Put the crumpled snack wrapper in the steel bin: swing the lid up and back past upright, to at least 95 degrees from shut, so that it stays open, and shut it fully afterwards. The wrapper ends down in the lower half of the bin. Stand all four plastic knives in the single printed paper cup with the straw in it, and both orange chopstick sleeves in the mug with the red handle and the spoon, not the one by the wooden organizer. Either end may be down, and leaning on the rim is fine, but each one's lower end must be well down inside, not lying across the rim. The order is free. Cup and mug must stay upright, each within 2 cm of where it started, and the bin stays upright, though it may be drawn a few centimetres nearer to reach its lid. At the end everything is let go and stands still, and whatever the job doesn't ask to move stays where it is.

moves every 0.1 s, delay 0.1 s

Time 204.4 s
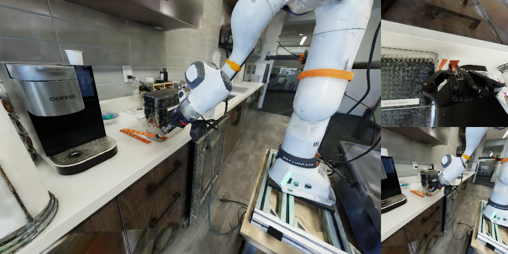C524 R468574387434571525465500406017e583447377

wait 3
R513488495497502495490
R516484493496502493490
R523478490495503491490
R525473492496503493490
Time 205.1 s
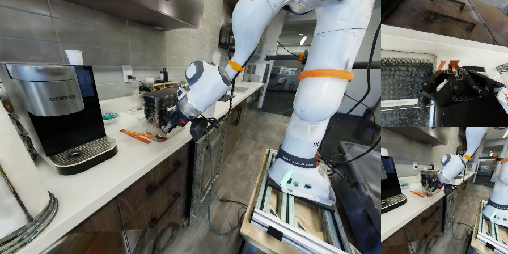C524 R470573385438575522464498407017e584447376

R526474496497503494490
R525475497500504496490
R536471497497504492490
R550461491494506487490
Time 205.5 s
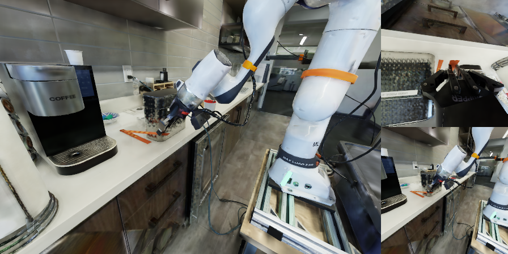C524 R472566381443580519462494408017e591445371

R563451483490507482490e612499507
R561457484490506483490e602500512
R574450472485506478490e612506523
R569462469484503481490e594508524
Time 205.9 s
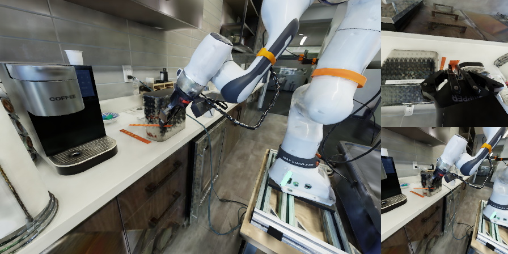C524 R476557383451584522455497411017e604444368

R573459466482503480490e589513528
R572456470483503480490
R566453485486504482490
R559450496488504483490
